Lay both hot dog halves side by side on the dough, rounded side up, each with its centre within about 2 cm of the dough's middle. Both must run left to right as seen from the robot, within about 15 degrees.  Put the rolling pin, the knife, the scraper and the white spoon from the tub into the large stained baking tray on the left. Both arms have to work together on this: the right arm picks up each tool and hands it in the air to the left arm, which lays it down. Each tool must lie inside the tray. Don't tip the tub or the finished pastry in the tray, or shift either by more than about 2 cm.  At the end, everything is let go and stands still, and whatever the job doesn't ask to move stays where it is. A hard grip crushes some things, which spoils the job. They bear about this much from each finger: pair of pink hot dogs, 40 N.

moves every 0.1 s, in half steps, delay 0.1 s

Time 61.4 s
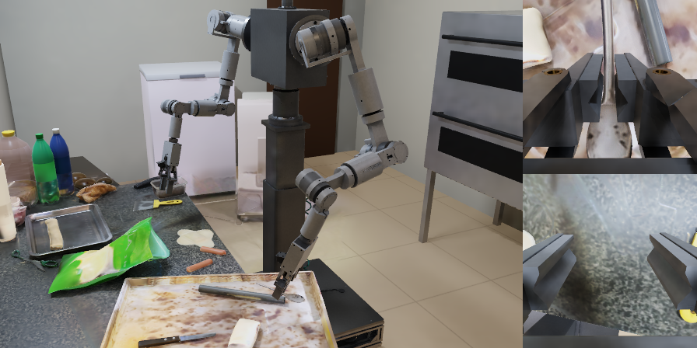C520 R397694733482596481454509588056e461618807 L511700554468593520550499587008e594603587 E500548

R480544654515544500500e541498537
R496516559506514501500e512500512
R499502508
hold
hold
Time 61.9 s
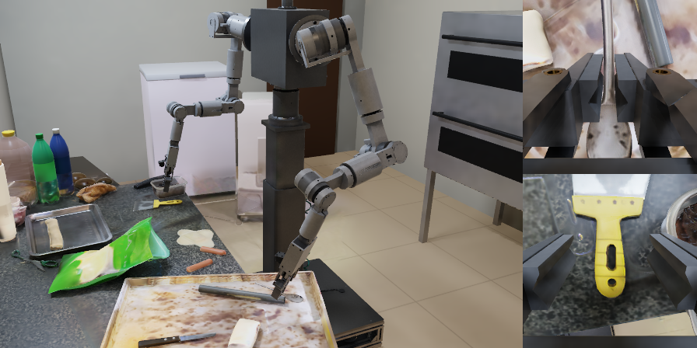C520 R391702761477597495480500598056e469618815 L511700554468593520550499586008e594603587 E500548

hold
R510510502502500494500 L500510500
R518518503504500491500 L500518500
R521520502505500489500 L500518500
R519520501505498489500 L500518500
R514516502503498493500 L500516500
R516516503503500493500 L499516502
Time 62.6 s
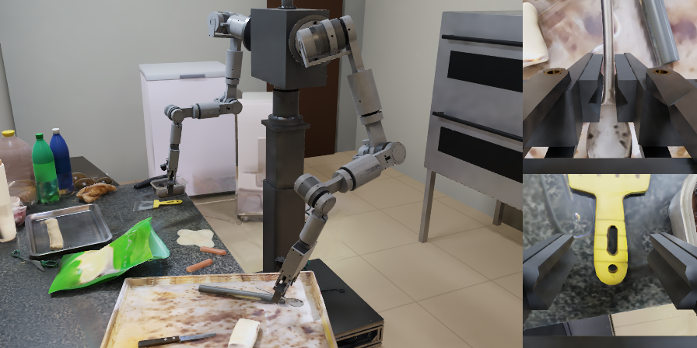C520 R396706761485599499479498598056e467618812 L511704553468593520551499586008e593604587 E500548

R521518502505500489500 L500518500
R519520501503498488500 L500518500
R519520501502498490500 L500518500
R516516503503500493500 L500516500
R513518501503500493500 L500516500
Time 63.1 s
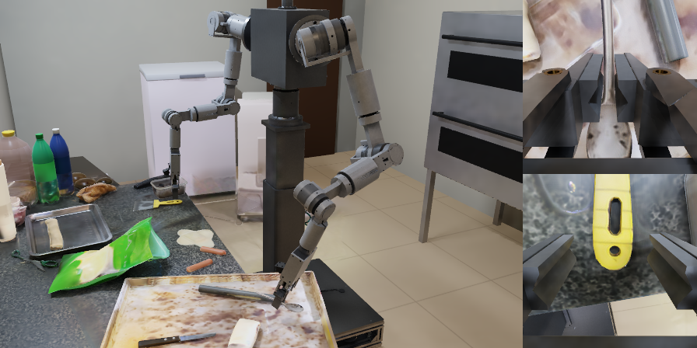C520 R401711762495600502478497598056e465618810 L511709554468593520551499586008e591605587 E500548

R511524500502500494500e483502499 L500518500
R509526499502500494500 L499520502
R508526501 L499520502
R504518500502500496500 L498514499
R502512501 L498510499
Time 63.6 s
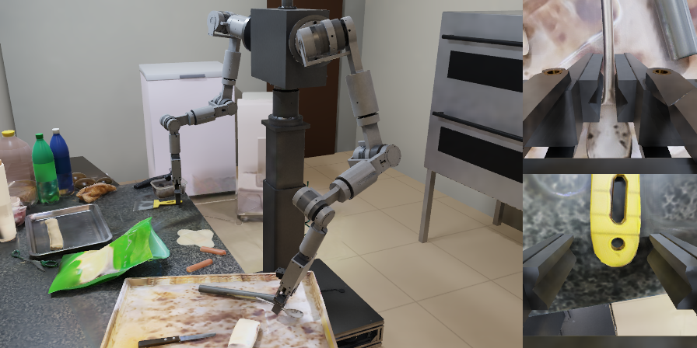C520 R404717762500600504478496597056e462618809 L511713554468593520551499586008e589606587 E500548

R498510499 L500512500
R500508500500500500460 L500506500500500500519
R500502500499500502460 L500502500500500500519
R501500498500500500460 L500502500500500500517
R500502500500500500465
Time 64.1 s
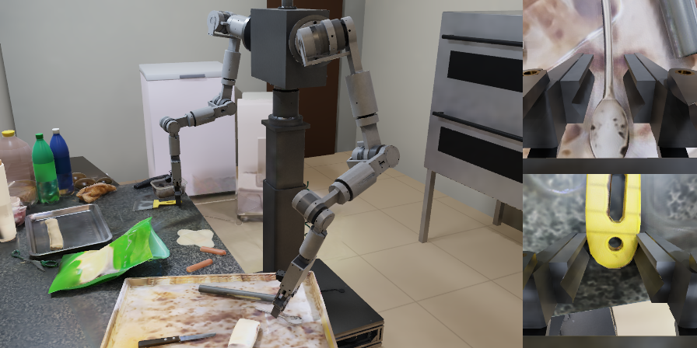C520 R405719762500600504478496597037e461618809 L511715554468593520551499586024e589606587 E500548

R498500499500500500465
R500500500500500500465
hold
R500490500 L500488500
R500478500 L500476500
R500472500 L500474500
R500472500 L503476499
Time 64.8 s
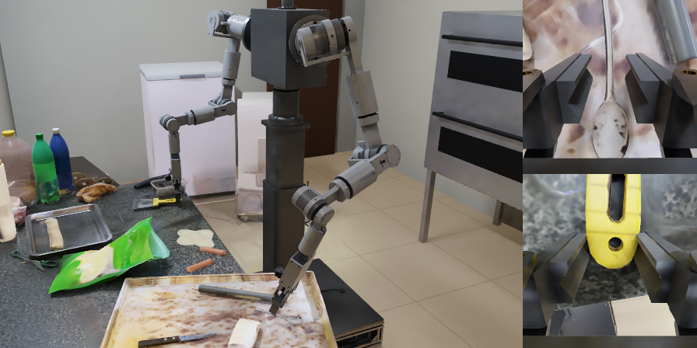C520 R405716762500600504478496597037e462618809 L510712554468593520551499586026e590606587 E500548

R500476500 L503476499
R501476498 L502476501500500500540
R500474500 L502474501500500500540
R498474499 L502474501500500500528
R498474499 L500474500500500500509
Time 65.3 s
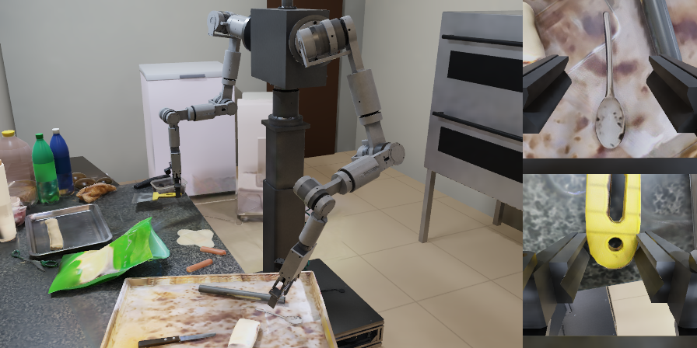C520 R405708762500600504478496597037e462618809 L510705554468593520551499586062e592604587 E500548

R500474500 L500476500
R500488500 L503488499
hold
hold
hold
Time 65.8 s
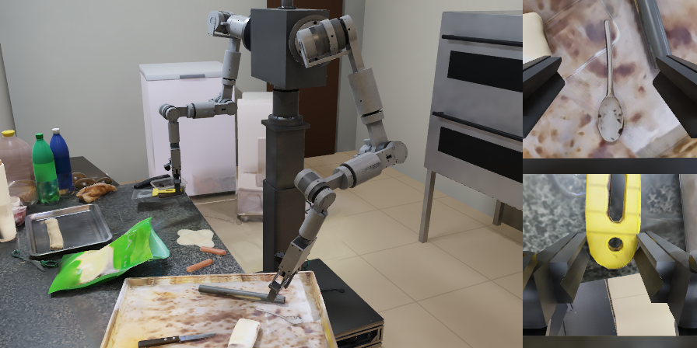C520 R405704762500600504478496597037e462618809 L510700554468593520551500586066e593604587 E500548

L488502512e493506501
L455502546506504500500e475516502
L411498593516512503500e446528499
L374490633522518505500e422538499
L348476668522524505500e400542505
L338456690522528505500e379542507
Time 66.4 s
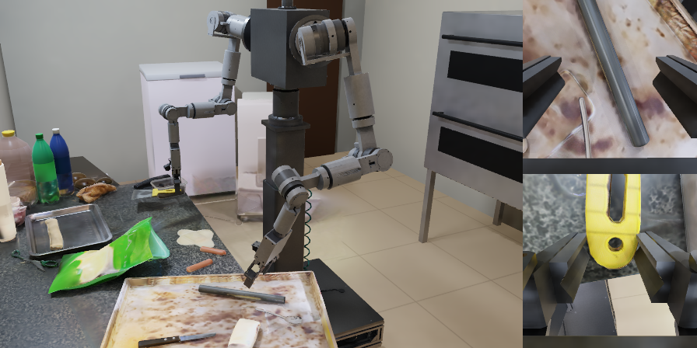C520 R405704762500600504477496597037e462618809 L490699577469589534559490580066e580609587 E500548

L341436704520534504500e362536508
L352418709514540504500e345526512
L369404699507542503500e337512515
L392398682499542502500e333496520
L414396661490542504500e336482523
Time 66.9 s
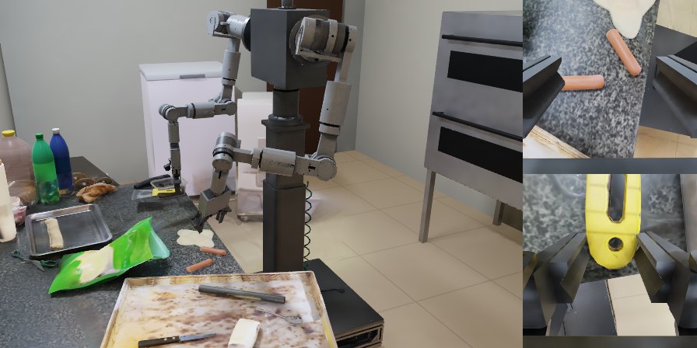C520 R405704762500600504478496597037e462618809 L452679632484583554582481554066e542615590 E500548

L432400634482538506500e345468527
L446410605478534506500e357458528
L457418580475530509500e373452528
L468430556475522509500e395450527
L475446537477516508500e418456524
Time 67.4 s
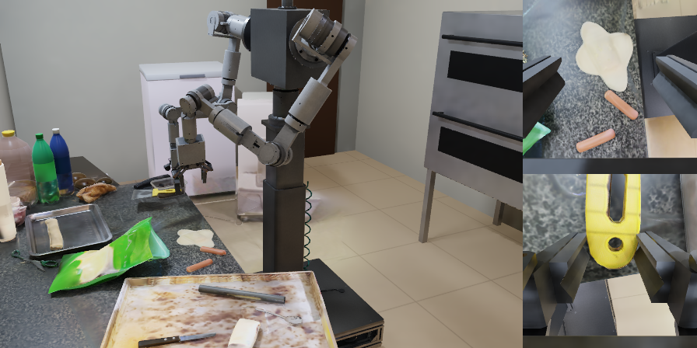C520 R405704762500600504478496597037e462618809 L437655662496591540596492528066e505606597 E500548

L481460524482512507500e442464519
L486476512489506506500e467480510
L494492504e488494503
hold
hold
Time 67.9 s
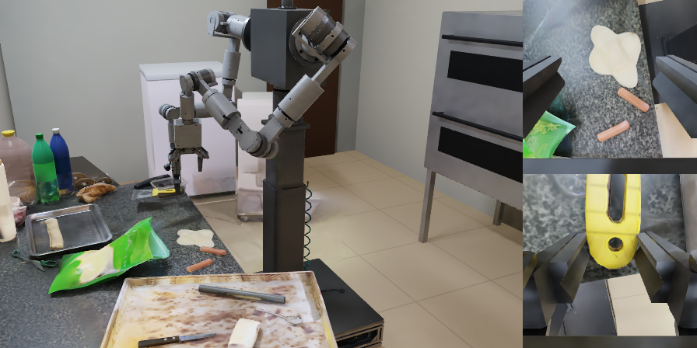C520 R405704762500600504478496597037e461618809 L434647667494595530598500521066e493599601 E500548

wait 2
R498490469496490500490e492500492
R498464388484464502490e470500474
R505428300472432505490e442498452
R525394250464406509490e421490434
R553370245463392515490e406480424
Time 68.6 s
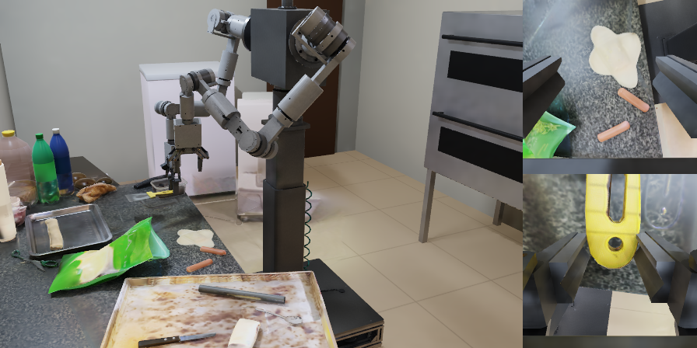C520 R406693732499599488443509582037e453617802 L434647667494595530598500521066e492599601 E500548

R579364273468386519490e401470421
R592378324477388523490e403462420
R586404378484402523490e415458429
R567436429492424518490e435462449
R536464465497456512490e460474466
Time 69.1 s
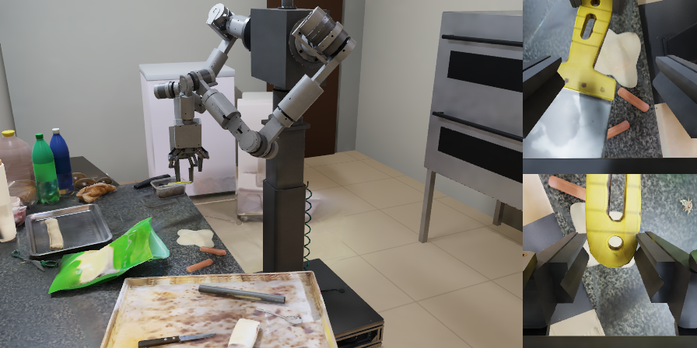C520 R429663685507595468400504492037e430609784 L434647667494595530598500521066e493599601 E500548

R512486488498484504490e485490489
hold
hold
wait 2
L500512500
L501524503
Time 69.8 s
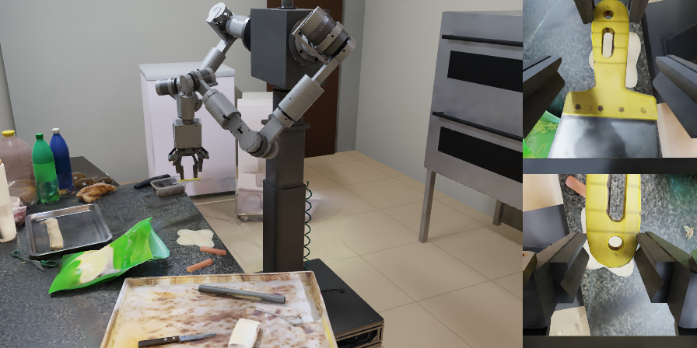C520 R432660682508595468402501479037e426607780 L434647667494595530598500521066e493599601 E500548

L501530503
L501530503e504500484
L503528503e502498481
L502526501
L502524501
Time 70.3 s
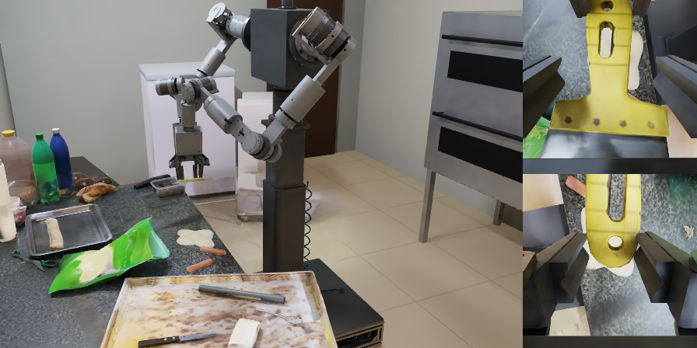C520 R432660682508595468402501479037e426607780 L434654668493595530598500521066e495600598 E500548

L500516500
L500508500500500500460
L500502500500500500460
L500502500500500500460
L500502500500502500463
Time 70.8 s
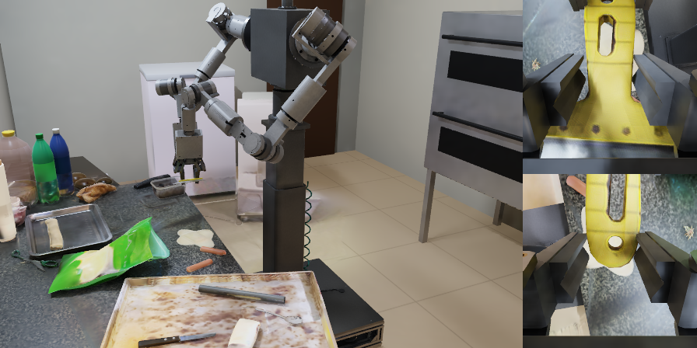C520 R432660682508595469403501478037e426607780 L434657668493595530598500522037e496601598 E500548

L500500500500502500463e494496493
L500500500500500500463
R500502500500502500517
R500502500500502500517
R500500500500500500515
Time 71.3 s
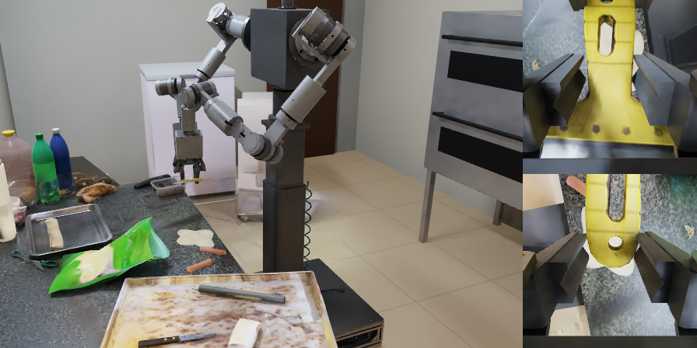C520 R432660682508595469402501479041e426607780 L434657668494595530598500521037e495601598 E500548

R500500500499498502506
hold
hold
hold
R497492507500500500505 L502494494
R496482514500500500505 L504488486
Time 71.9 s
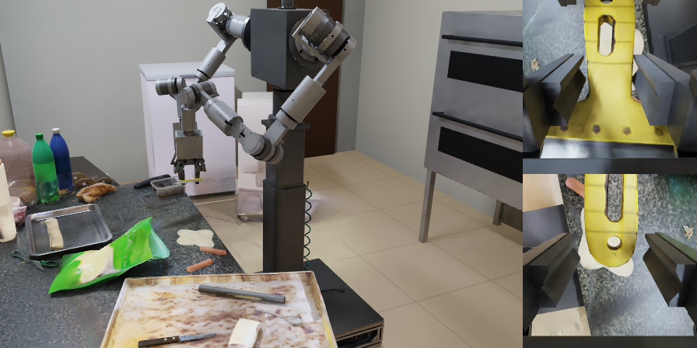C520 R432660682507595468402501479051e426606780 L434657667494595530598500521037e495600597 E500548

R496478516 L503486484
R497478516 L503486484
R497480516 L504486484
R496480516 L503486484
R496480516 L502486486e495492481
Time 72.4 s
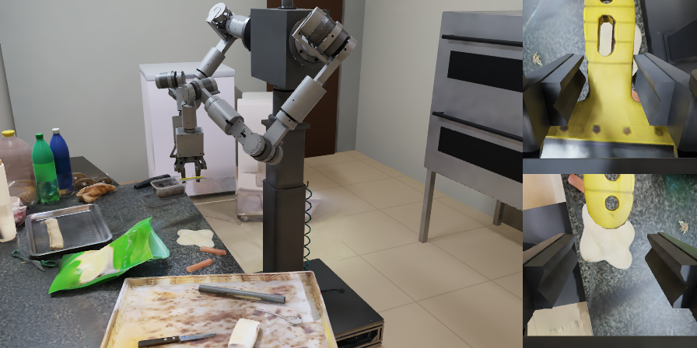C520 R431654686507595468402501479053e424606781 L436654663494595530598500521037e495600594 E500548

R497490507 L501492492e496494485
hold
hold
hold
L493504497500496500490e502502501
L475508492502484501490e506506501
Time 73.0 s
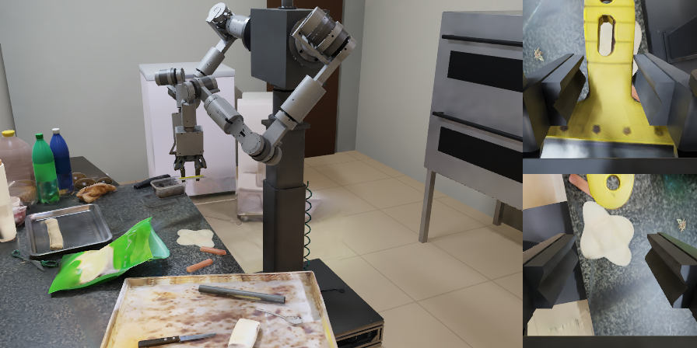C520 R431652688507595468402500479053e423606782 L435652661494595530598500522037e495599592 E500548

L454514480506468502490e515512500
L433522463507454505490e524518499
L420532442506442507490e532522501
L414540422508432508490e539526501
L411548397508424508490e543526501
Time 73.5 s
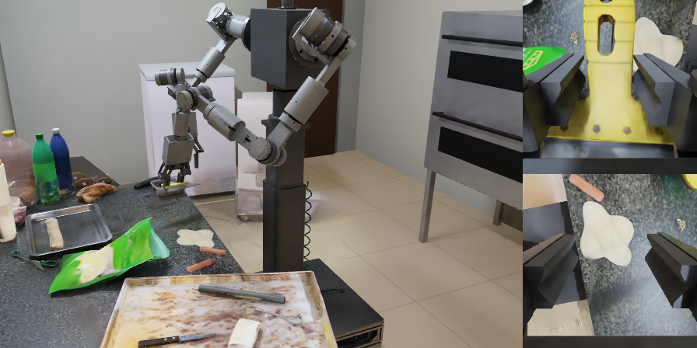C520 R431652688507595468402500479053e423606782 L418657651477593529580501560037e501603592 E500548

L418556371505420509490e547528503
L434562350504420510490e553528503
L452566332503420512490e558528503
L475570320503424514490e560528506
L498570316500428515490e562526507
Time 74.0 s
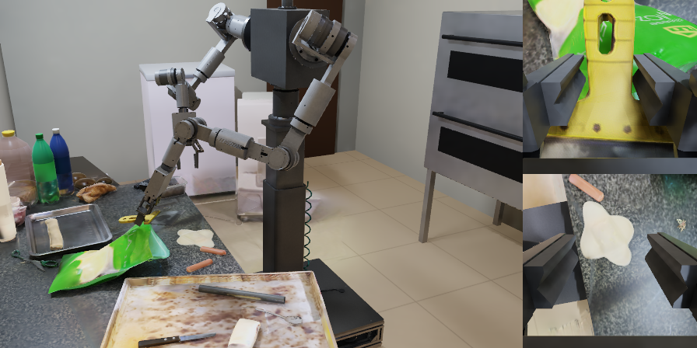C520 R431652688507595468402500479053e423606782 L400673611453588506514501599037e514610593 E500548

L521568322496434514490e558522507
L538566334496442514490e556518506
L551560350496450514490e553516507
L560554369495458511490e551514509
L561550391494466508490e544510508
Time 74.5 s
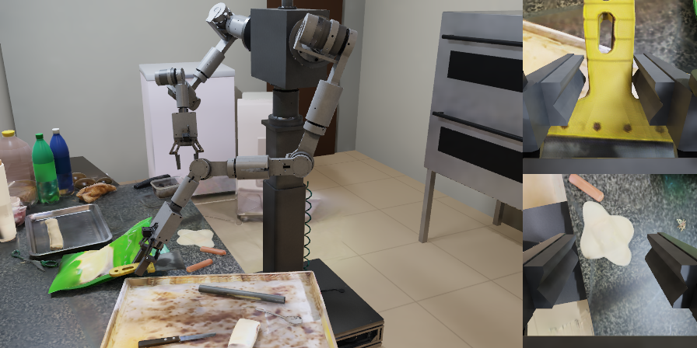C520 R431652688507595468402500479053e423606782 L408691565447581474457500590037e530615595 E500548

L557542411494474508490e539508506
L551534432497480507490e534506506
L538524456498486504490e524504504
L523514477499492502490e514502502
L508504492e506502502
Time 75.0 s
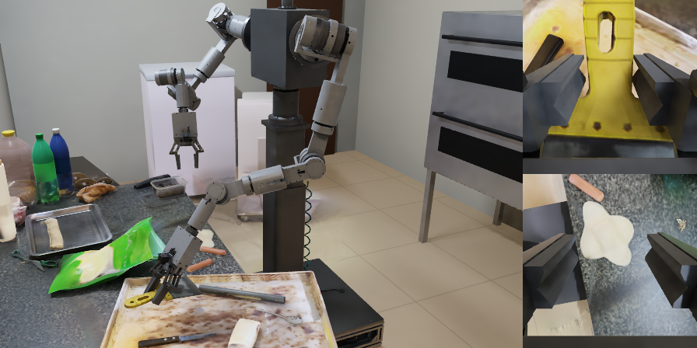C520 R431652688507595468402500479053e423606782 L421700547449577461439500579037e539617596 E500548

hold
hold
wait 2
R492512523504508500500e503506514
R471540583512530497500e510522552
R453568647521552496500e521534598
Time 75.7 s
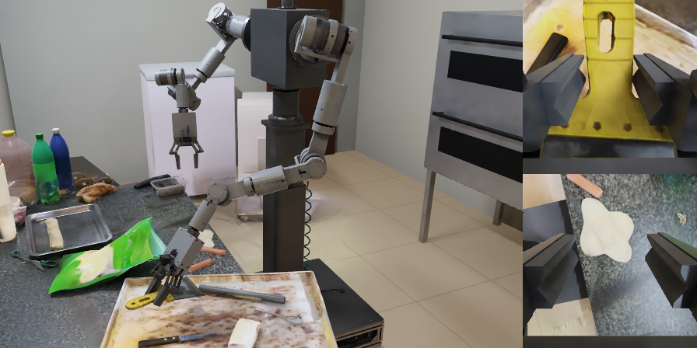C520 R429654692506595470401502485054e424607785 L422700546449577461438499579037e539617596 E500548

R449576685527562498500e528534617
R461562679525556502500e529526610
R478538623516536503500e522514575
R492516549506512501500e509506530
R499504508
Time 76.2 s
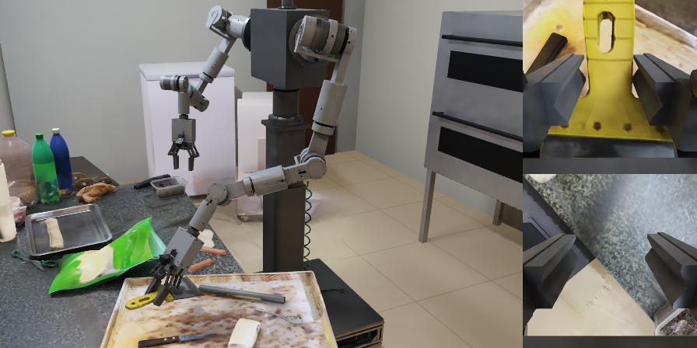C520 R419668730497599488404500530054e429613809 L422700546449577461438499579037e539617596 E500548

hold
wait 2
L500514500
L500526500
L500528500
L500526500
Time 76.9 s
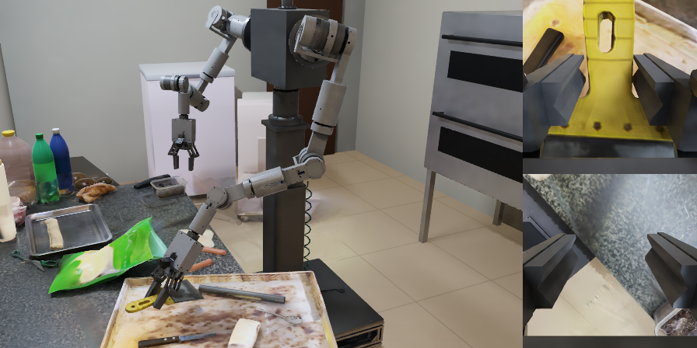C520 R419668731497599488405500530054e430613809 L422704546449577461439499579037e538617597 E500548

L500522500
L498522499
L498526499e492498488
L500528500e492498488
L501528498
